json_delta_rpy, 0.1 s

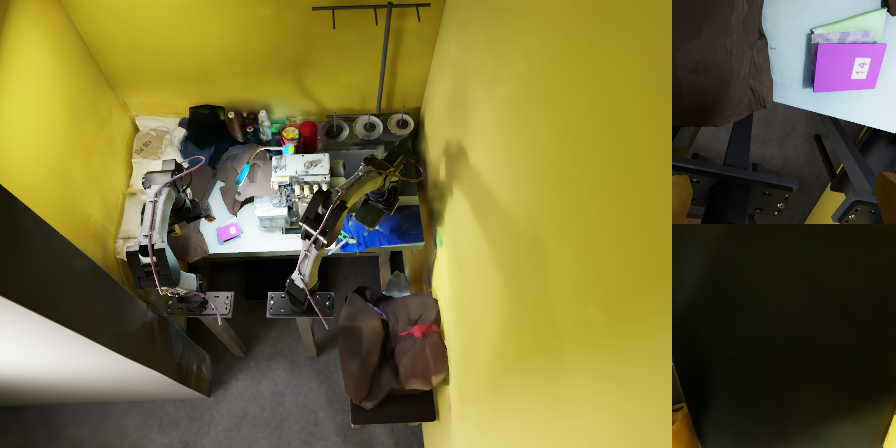R 318 -402 89, 14 -5 -99, -52 -85 -3, 79. L 199 162 152, -2 -11 -99, 38 -92 10, 88. Camera -442 -283 1421, 45 1 -89, 1 -100 -1

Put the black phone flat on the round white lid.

{"right": {"position": {"x": 8.5, "y": -7.8, "z": -2.8}, "rotation": {"roll": -0.5, "pitch": 0.3, "yaw": 0.0}, "grip": 0.72}, "left": {"position": {"x": 1.3, "y": 1.7, "z": 2.3}, "rotation": {"roll": 0.9, "pitch": -1.7, "yaw": -2.6}, "grip": 1.00}}
